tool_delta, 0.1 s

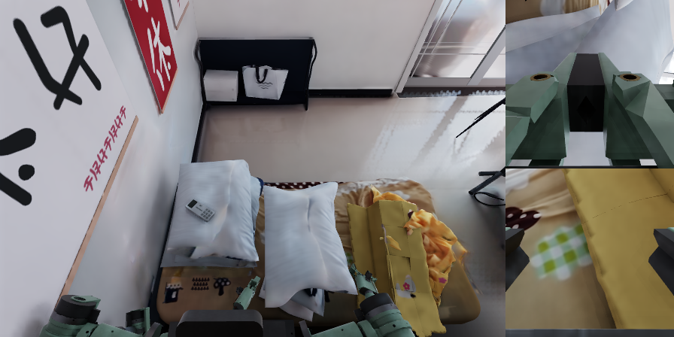R 596 1488 554, 16 54 83, 91 25 -34, 74. L 20 1291 423, 42 46 78, 22 -89 40, 0. Camera 1609, 0 76 65, 100 0 0

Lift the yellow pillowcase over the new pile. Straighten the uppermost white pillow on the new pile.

R495502505490484491501 L501502501501501500501
